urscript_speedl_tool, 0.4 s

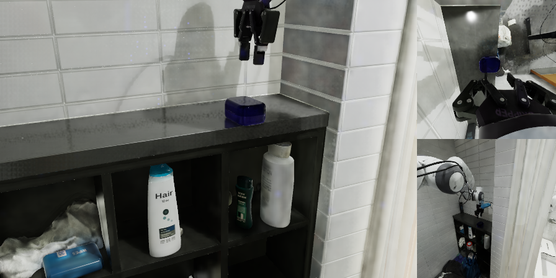R 88 118 777, -5 100 -2, 38 0 -93, 59. Camera 545, 0 36 93, 100 1 0

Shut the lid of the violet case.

speedl(in_tool([0.001, 0.000, -0.001, 0.00, 0.00, 0.00]), a=5)
rq_move(83)
